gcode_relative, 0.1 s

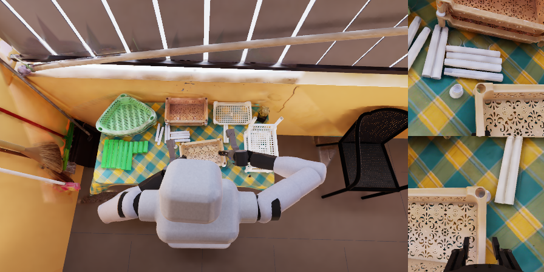R 315 -140 61, 32 25 -91, 16 -96 -21, 35. L 281 118 45, 51 -9 -85, 15 -97 19, 13. Camera 7 -9 1309, 31 -1 -95, 2 -100 1

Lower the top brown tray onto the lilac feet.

T1 G91 G1 X1.6 Y2.2 Z-5.4 A0.0 B0.0 C0.0 S36.0
T2 G91 G1 X0.0 Y0.0 Z0.0 A0.0 B0.0 C0.0 S0.0
